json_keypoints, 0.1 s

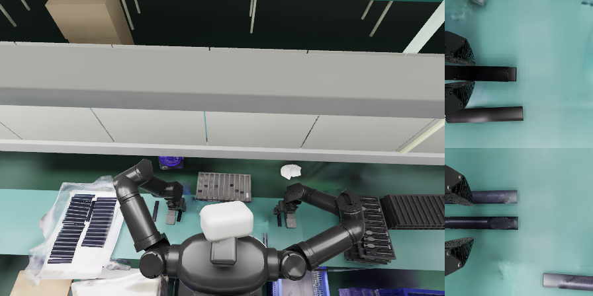R 320 -340 46, 0 -1 -100, 0 100 -1, 44. L 324 259 35, 1 0 -100, 9 100 1, 20. Camera -83 7 1436, 52 1 -85, 3 -100 1
{"right": {"points": [319.7, -339.5, 166.3, 319.8, -372.2, 46.5, 319.5, -308.5, 46.1]}, "left": {"points": [322.5, 258.6, 155.2, 325.5, 279.3, 35.3, 321.8, 239.1, 35.1]}}

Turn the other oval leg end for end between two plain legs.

{"right": {"points": [319.8, -338.5, 172.3, 320.0, -371.7, 52.5, 319.7, -306.4, 52.2]}, "left": {"points": [320.7, 259.9, 157.3, 322.1, 274.7, 37.4, 319.7, 246.1, 37.2]}}
